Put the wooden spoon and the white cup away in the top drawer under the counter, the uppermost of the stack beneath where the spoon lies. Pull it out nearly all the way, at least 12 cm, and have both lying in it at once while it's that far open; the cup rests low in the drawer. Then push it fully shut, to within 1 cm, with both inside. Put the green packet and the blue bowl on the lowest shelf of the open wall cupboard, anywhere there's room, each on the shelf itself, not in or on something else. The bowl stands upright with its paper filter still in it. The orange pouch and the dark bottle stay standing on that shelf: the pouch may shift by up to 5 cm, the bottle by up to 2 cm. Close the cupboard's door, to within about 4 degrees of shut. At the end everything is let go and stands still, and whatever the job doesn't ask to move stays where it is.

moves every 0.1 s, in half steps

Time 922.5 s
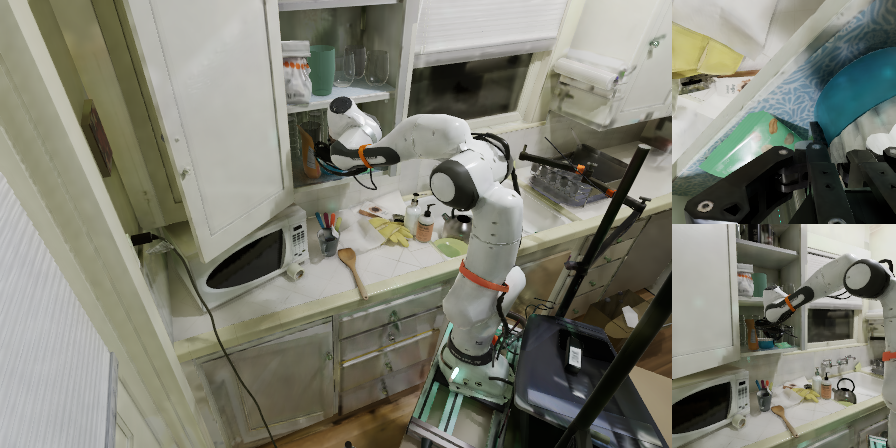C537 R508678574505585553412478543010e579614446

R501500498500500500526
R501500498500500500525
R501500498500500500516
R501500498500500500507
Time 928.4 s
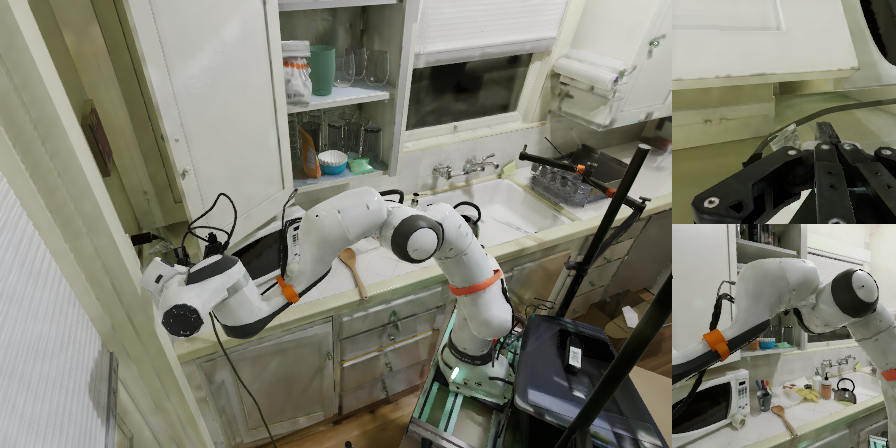C537 R401674438465538586514593465000e536636421

hold
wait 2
R489504526498502499500
R480508553497504498500
R469512579496508495500
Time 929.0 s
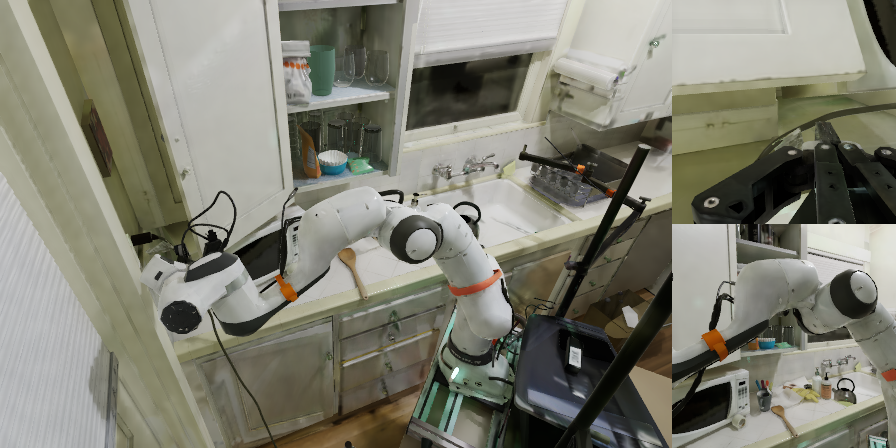C537 R400674442467537587514593465000e535637422

R459520595492508493500
R456524597491510495500
R455526594490510494500
R473522568491506495500
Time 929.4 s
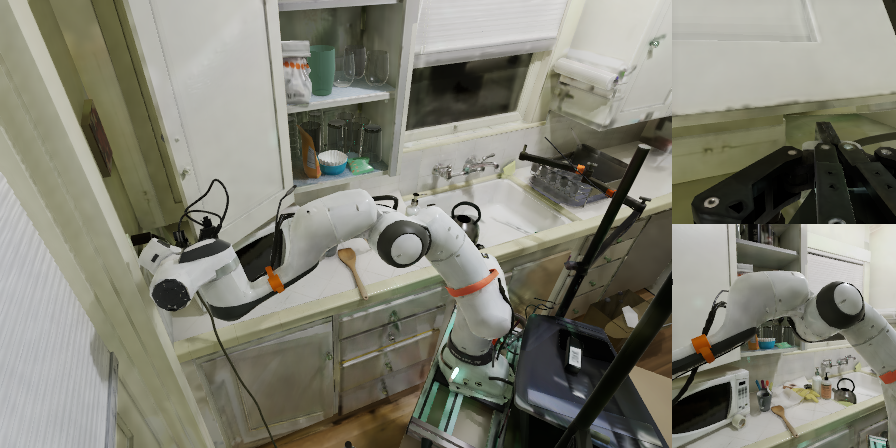C537 R396675457472539588514592464000e531642425

R493518543492504498500
R512512519492502498500
R526506507492502498500
R554506488491506492500
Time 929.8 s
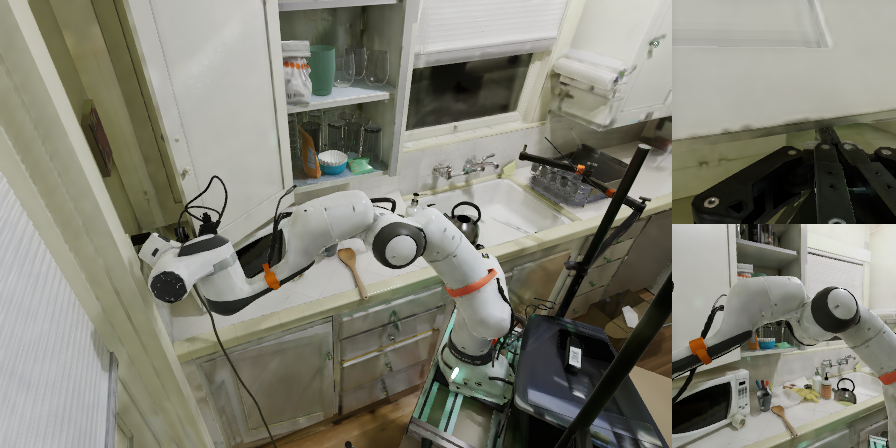C537 R395677461474540588514591462000e530644426

R581504474491510488500
R624504453489520479500
R659500437488526474500
R693500432486534468500
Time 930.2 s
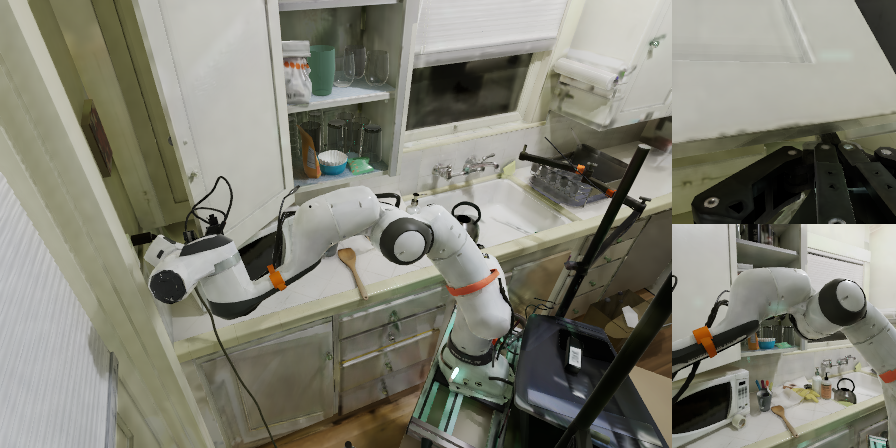C537 R407678454484548587518588455000e533639425

R712498431487536467500
R719496443487536467500
R721494451486536468500
R723496466485536470500
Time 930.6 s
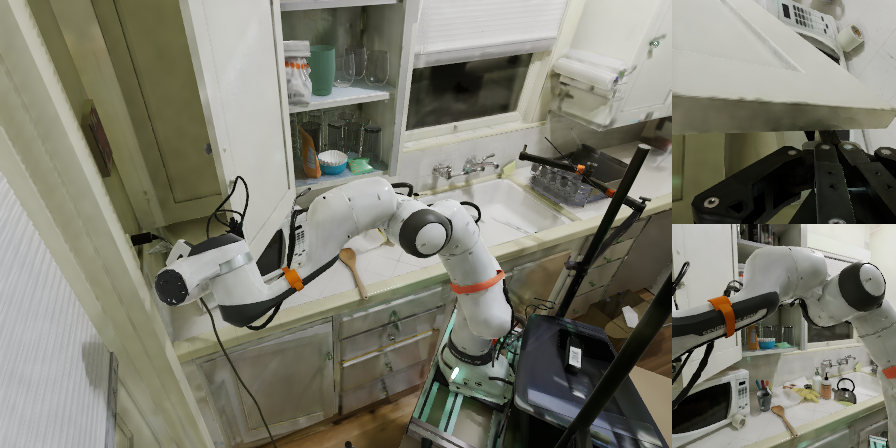C537 R434678444508556583524579444000e541631422

R725496479487536471500
R726498501486534473500
R728498516486534473500
R731498534487534476500
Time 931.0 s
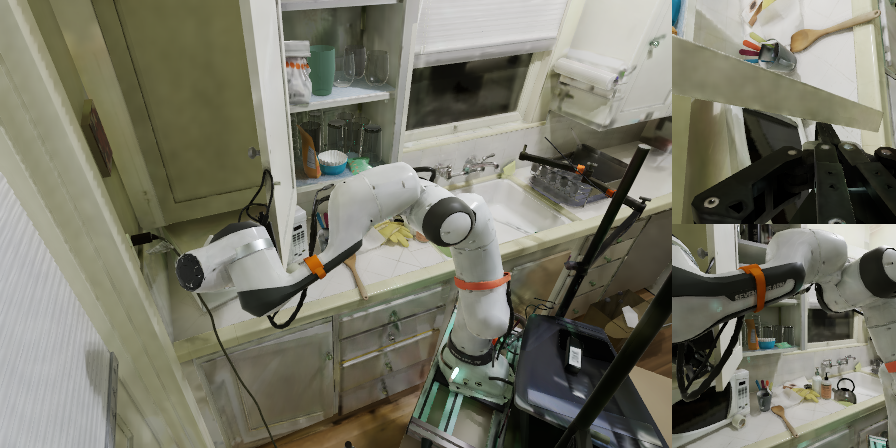C537 R460678443528561574525570433000e553621422

R733496547488534477500
R732496560494536482500
R728498572498536487500
R723500583503538495500
